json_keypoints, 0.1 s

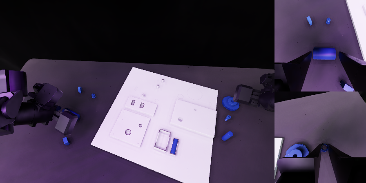R 492 -392 39, 55 -16 -82, -28 -96 0, 14. L 394 293 55, 49 -23 -84, -42 -91 0, 60. Camera 153 27 540, 58 4 -82, 6 -100 0
{"right": {"points": [426.4, -372.9, 138.0, 496.6, -376.0, 39.3, 487.1, -408.1, 39.3]}, "left": {"points": [335.1, 320.0, 156.1, 376.9, 256.4, 55.1, 410.6, 329.0, 55.0]}}

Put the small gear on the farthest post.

{"right": {"points": [440.0, -356.0, 140.9, 509.9, -357.6, 42.2, 502.5, -387.2, 42.1]}, "left": {"points": [335.1, 320.0, 156.1, 377.0, 256.5, 55.1, 410.6, 328.9, 55.0]}}
